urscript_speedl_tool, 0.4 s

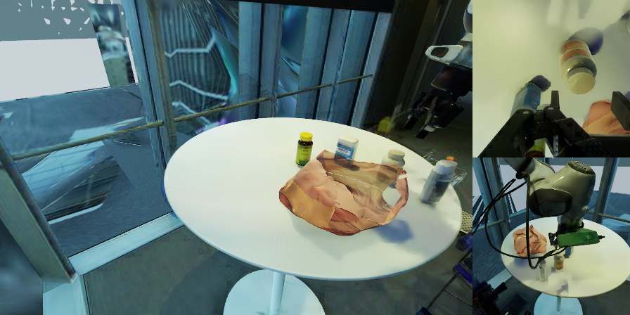R 479 245 578, -34 94 4, -12 0 -99, 58. Camera 404, -1 48 88, 100 2 0

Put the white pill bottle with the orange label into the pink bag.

speedl(in_tool([0.001, 0.000, 0.001, 0.01, 0.02, -0.01]), a=5)
rq_move(86)
